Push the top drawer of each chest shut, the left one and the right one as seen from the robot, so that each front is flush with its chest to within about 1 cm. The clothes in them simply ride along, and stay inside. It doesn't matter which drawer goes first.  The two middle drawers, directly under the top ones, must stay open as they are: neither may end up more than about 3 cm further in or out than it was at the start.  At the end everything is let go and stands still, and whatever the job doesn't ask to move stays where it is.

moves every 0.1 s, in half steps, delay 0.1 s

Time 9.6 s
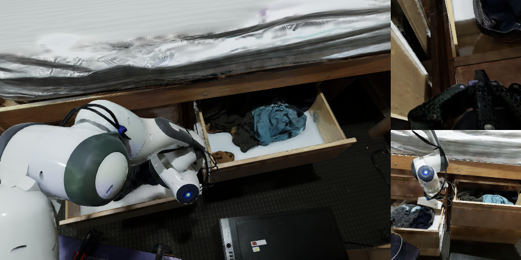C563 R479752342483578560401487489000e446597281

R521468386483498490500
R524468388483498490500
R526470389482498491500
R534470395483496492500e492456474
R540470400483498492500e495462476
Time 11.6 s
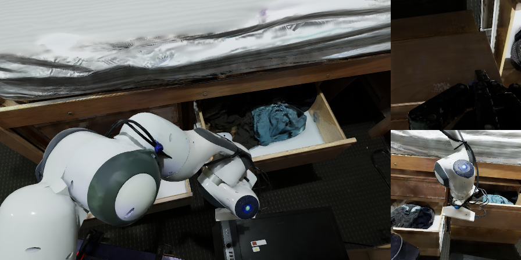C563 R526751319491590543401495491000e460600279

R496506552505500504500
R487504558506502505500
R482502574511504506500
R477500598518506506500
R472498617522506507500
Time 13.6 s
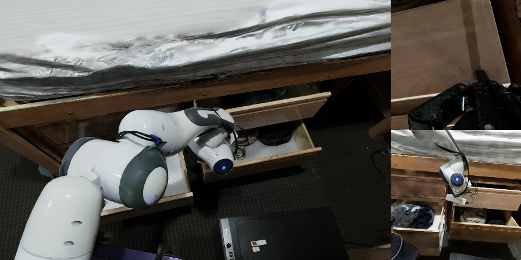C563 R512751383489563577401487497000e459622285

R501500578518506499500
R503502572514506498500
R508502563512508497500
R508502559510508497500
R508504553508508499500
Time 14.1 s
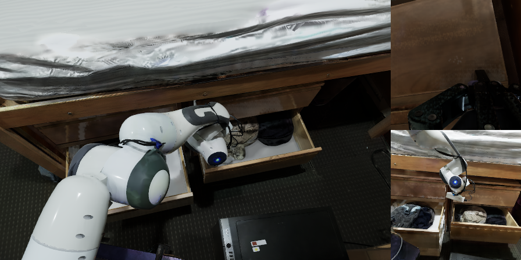C563 R509750398490555583401486497000e459631286

R508506543506506499500
R510506537503506500500
R511506526503508500500
R512506521502508501500
R508506519502506501500
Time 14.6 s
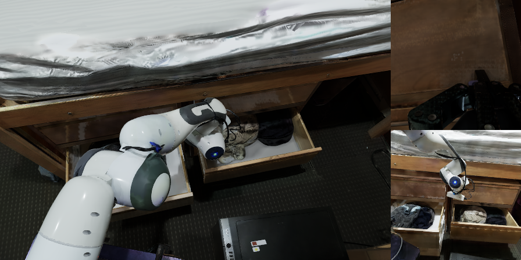C563 R508750405491552585401487497000e459638286

R508504516500506500500
R508504516500506500500
R507504518499506502500
R505504516
R502500517
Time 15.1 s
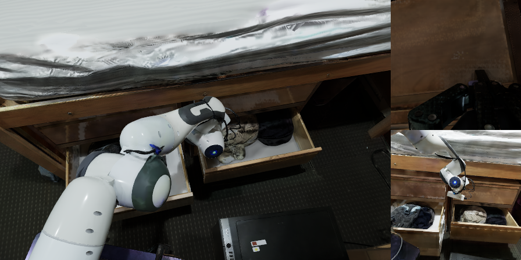C563 R508751407492552585401487498000e459641286

R501498516
R499494514
R498494516
R498492516
R498492516
R498492516
R498492516
R499484502502502501540
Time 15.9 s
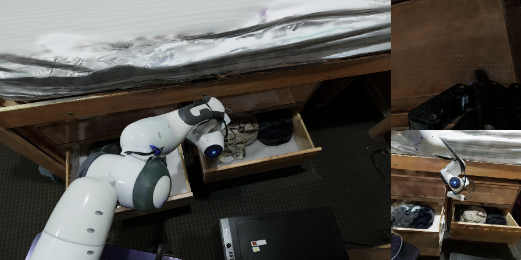C563 R509752408493552585401487499000e459642286

R498476489502502501540
R502452451502502501540
R499430414502500501540
R500410380502500501540
R500396357502500501540
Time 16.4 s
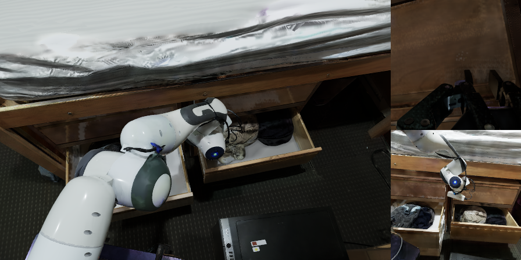C563 R510749404493552585401487500032e459636286

R492412381502502501540
R482422384500502500540
R473430392500500500533
R472436401502500501525
R478436409503500500516
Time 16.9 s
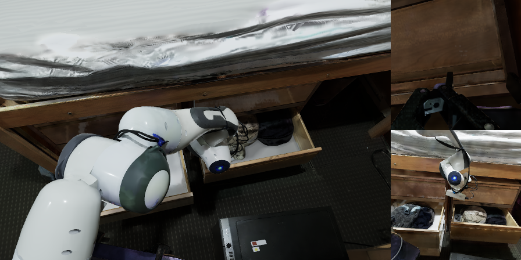C563 R512738387493553585401487500075e461615283

R486448429503500500508
R490458450
R490468467
R489474474
R490478480
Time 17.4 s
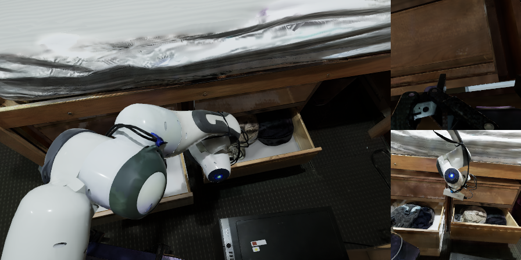C563 R511733380493553585401486501087e461606281

R492480481
R493482482
R496486485
R500492490
R501498496
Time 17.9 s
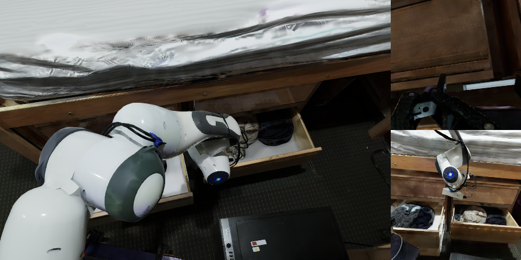C563 R510731377493552585401487499087e460603280

hold
R502504504
R501506506
R501504506
R501504506
R502504504
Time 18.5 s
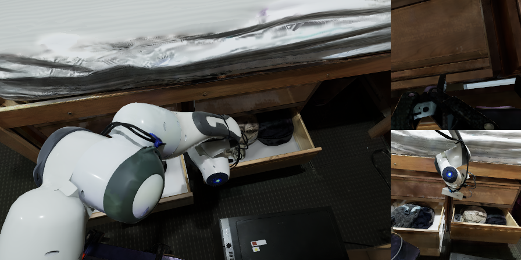C563 R510730377493552585401487500087e460602279

R505504504
R505504504
R505504504
R502504504
R502504504
R502504504
R502506504
R502506501
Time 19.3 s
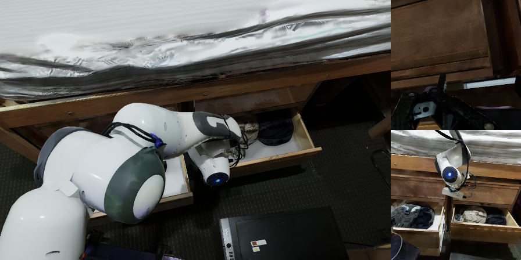C563 R510730377493552585401487500087e461602279

R502506501
R500504500
R502502501
hold
hold
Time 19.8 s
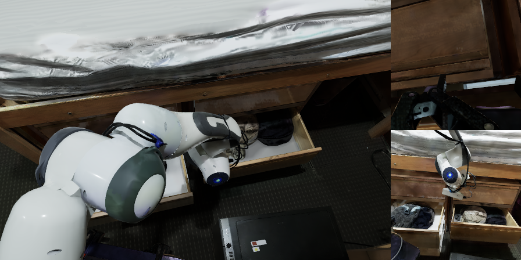C563 R510731377493552585401487500087e461602279

hold
hold
hold
hold
hold
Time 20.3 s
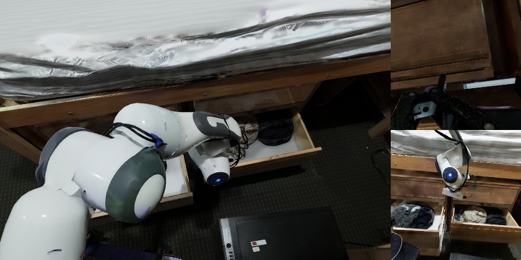C563 R510731378493551585401487500087e461603279

hold
hold
hold
hold
hold
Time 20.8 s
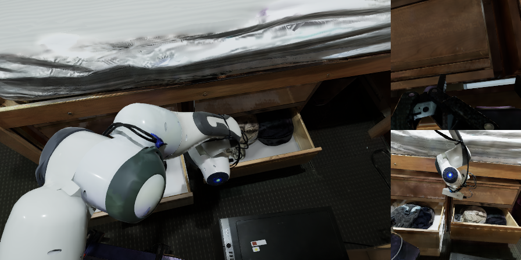C563 R510731377493552585401487500087e461603279

hold
hold
hold
hold
hold
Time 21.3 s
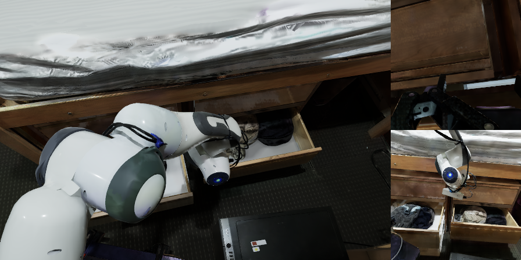C563 R510731377493552585401487500087e461603279

done
